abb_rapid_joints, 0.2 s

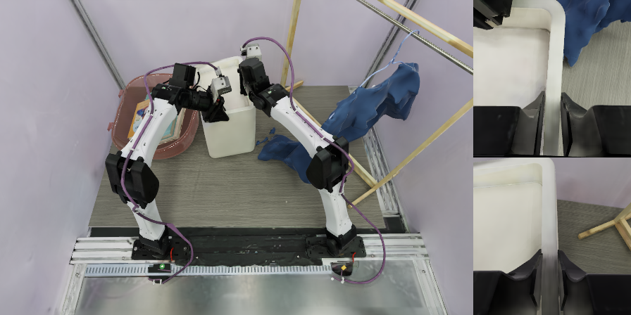R joints 35 124 125 -26 24 12, 534 -7 271, 91 15 -38, 16 -99 -2, 17. L joints -17 105 106 -52 49 41, 389 67 262, 17 -85 -50, -98 -21 2, 14. Camera -171 22 956, 49 1 -87, -1 -100 -2
T_ROB_R: MoveAbsJ [35.1,123.9,125.5,-26.4,23.7,11.7], vmax, fine, tool0;
T_ROB_R: g_MoveTo 17.2;
T_ROB_L: MoveAbsJ [-17.1,104.7,106.3,-51.5,48.9,41.1], vmax, fine, tool0;
T_ROB_L: g_MoveTo 14.2;

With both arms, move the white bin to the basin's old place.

T_ROB_R: MoveAbsJ [35.1,122.3,123.1,-28.6,25.4,11.6], vmax, fine, tool0;
T_ROB_R: g_MoveTo 0.0;
T_ROB_L: MoveAbsJ [-16.3,106.6,106.0,-49.9,56.4,44.3], vmax, fine, tool0;
T_ROB_L: g_MoveTo 0.4;
